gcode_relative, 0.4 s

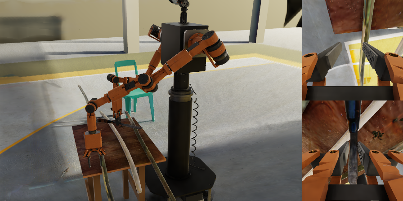R 368 -252 75, -1 1 -100, -68 -73 0, 21. L 616 243 81, 0 1 -100, -100 9 0, 51. Base. Camera 773 1536 911, -33 -88 -34, -94 35 0

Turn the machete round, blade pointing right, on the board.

T1 G91 G1 X15.5 Y-9.0 Z0.4 A0.2 B-0.4 C16.1 S0.0
T2 G91 G1 X0.0 Y0.0 Z0.0 A0.0 B0.0 C0.0 S52.8
